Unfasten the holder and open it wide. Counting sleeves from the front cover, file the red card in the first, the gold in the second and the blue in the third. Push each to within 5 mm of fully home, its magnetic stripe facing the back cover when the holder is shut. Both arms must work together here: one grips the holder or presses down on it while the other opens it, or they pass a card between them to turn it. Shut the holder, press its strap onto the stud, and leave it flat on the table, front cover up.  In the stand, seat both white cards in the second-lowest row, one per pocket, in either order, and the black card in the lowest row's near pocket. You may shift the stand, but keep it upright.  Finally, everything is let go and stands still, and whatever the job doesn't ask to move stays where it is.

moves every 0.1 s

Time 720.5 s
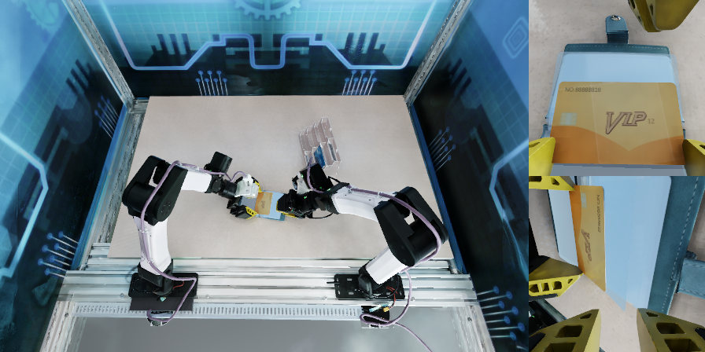C561 R508730346432573508573568493023 L493738357581557486483501401081

R496513500
R498513498497500498500
R496511497
R493510497
R490510498
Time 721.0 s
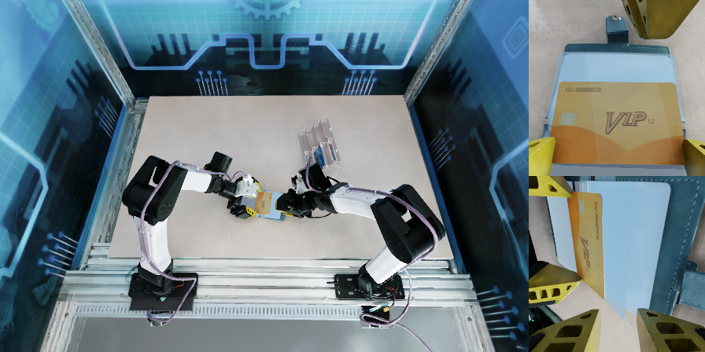C561 R508731347432573508573568493023 L493738357581557486483501401081

R489510498
R490510498
R491511498
R492511498
R492511498
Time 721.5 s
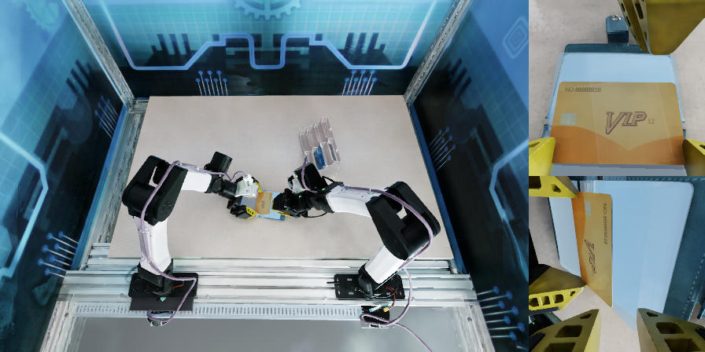C561 R505732347432573508573568493023 L493738357581557486483501401081

R493511497
R494511497
R494511497
R495512497
R495512497
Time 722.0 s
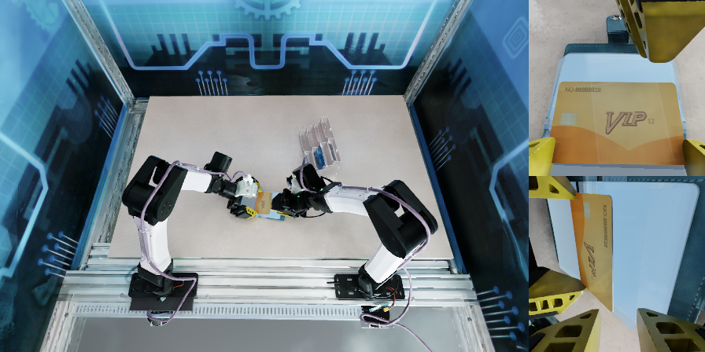C561 R504733348432573508573568492023 L493738357581557487483501401081

R496511496
R496510496
R497509496
R497509496
R497510496
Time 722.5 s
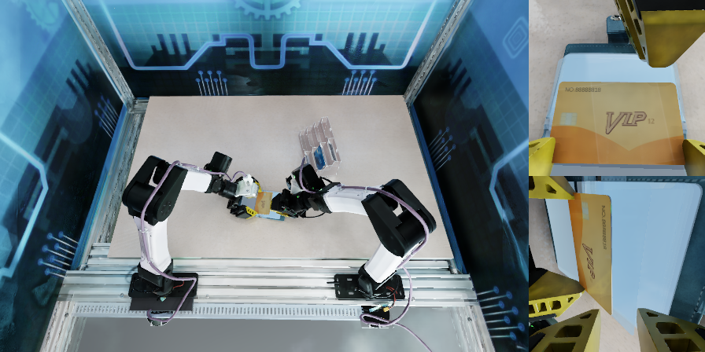C561 R504734347432573507573568492023 L493738357581557487483501401081

R498508496
R499506497
R501505497
R502505497
R502505497
R502505497
R502505497
R502504496
R503504496
R503504496
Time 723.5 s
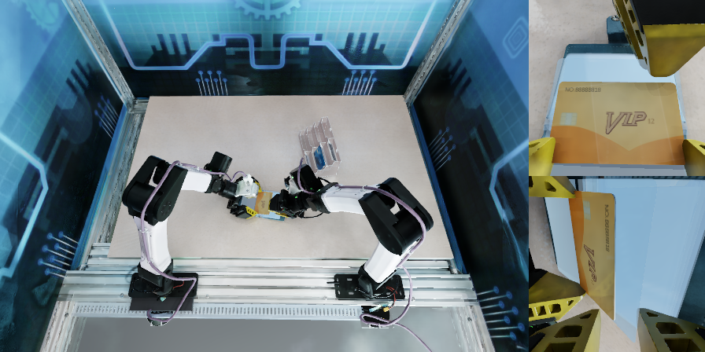C561 R502734348432573507573568493023 L493738357581557487483501401081

R503504496 L500499500500500500514
R503504496 L500499500500500500512
R503504496 L499499500500500500509
R503504496 L499500497
R503504496 L499500497
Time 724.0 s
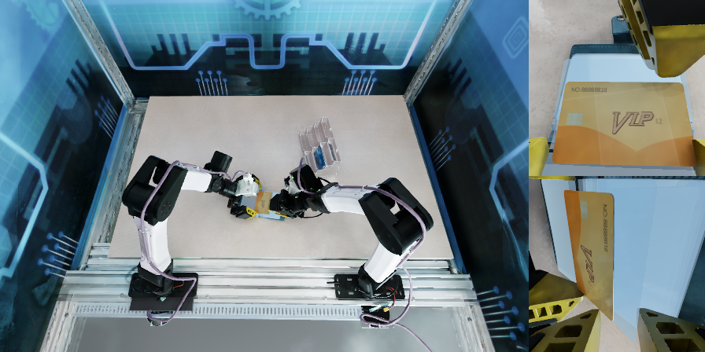C561 R502734348432573507573568493023 L493737358581558488484502401092

R502504496 L499500496
R502504496 L496495497
R502504496 L493491498
R502504496 L490487498
R502504496 L488483499
R502504497 L491483500
R502504496 L495484502
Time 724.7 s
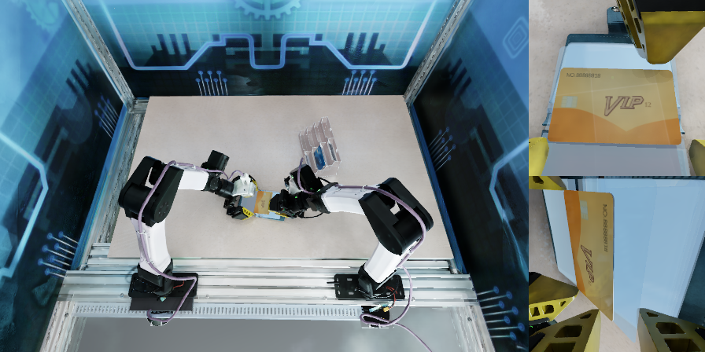C561 R502734348432573507573568493023 L490737357579560487484500401092

R502504497 L500485502501501497500
R502504497 L502484503501501497500
R502504497 L502484503501501496500
R502504497 L502484503501501496500
R502504496 L502485503502501496500
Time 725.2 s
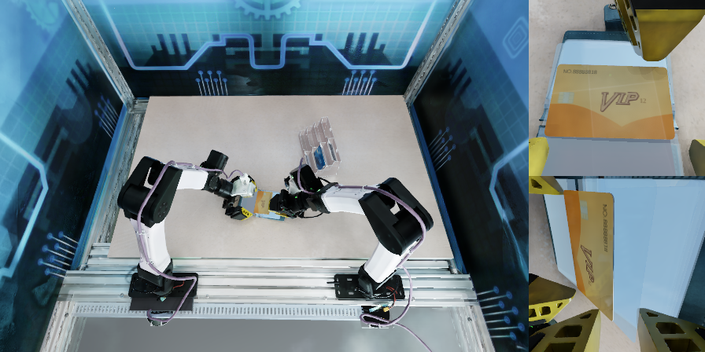C561 R502734348432573507573568493023 L489737356578561486484498401092

R502504497 L504486504503501496500
R502504497 L505488504503501495500
R502504497 L505491503502501496500
R502503497 L504494502501501496500
R502504497 L503496502501501497500
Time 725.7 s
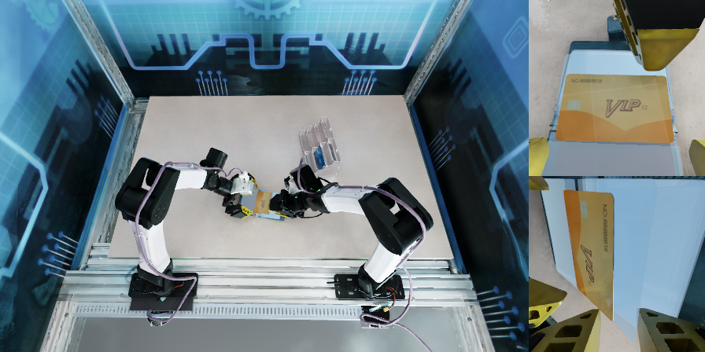C561 R502734348432573507573568493023 L489734357579559487484500401092

R502504497 L502497501
R502504497
R502504497
R502504497
R502504497
